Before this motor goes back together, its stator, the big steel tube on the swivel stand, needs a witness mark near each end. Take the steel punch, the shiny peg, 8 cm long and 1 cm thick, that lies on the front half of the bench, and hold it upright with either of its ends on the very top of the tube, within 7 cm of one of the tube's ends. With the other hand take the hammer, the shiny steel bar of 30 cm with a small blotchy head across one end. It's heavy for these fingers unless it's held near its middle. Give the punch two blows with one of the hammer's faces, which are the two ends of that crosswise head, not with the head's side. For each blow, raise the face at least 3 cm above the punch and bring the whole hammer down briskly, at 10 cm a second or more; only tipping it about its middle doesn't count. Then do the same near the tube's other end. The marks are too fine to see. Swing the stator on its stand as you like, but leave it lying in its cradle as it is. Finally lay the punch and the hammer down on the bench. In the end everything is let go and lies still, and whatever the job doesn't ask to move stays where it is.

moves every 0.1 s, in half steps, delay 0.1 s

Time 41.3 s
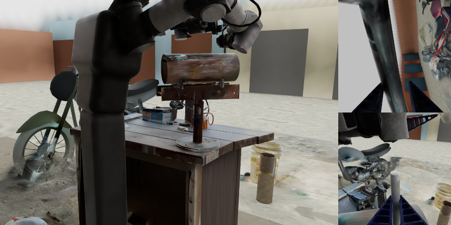C511 R565486601488501599599498512011e531456485 L581458622589491455514599508036e450469655

R494506500 L501536498
R496504501 L501436498
R496504501 L499422498
R496506501 L500460500
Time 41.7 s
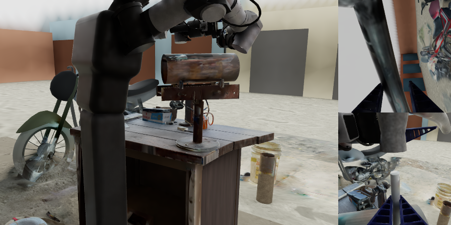C511 R565486601488501599599498512011e531456485 L581455621589491455514599507036e451471656

R496506501 L503512503
R496504501 L501524502
R495504503 L501570498
R496506501 L501610496
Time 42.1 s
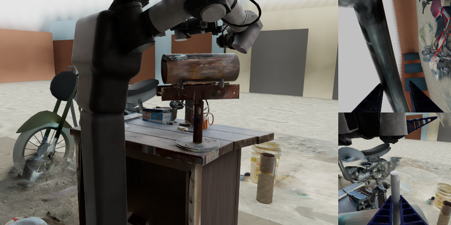C511 R565486601488501599599498512011e531456485 L581458622589491456514599508036e450470656

R496506501 L501536498
R495504503 L500436500
R495504503 L501424498
R496504501 L500460500
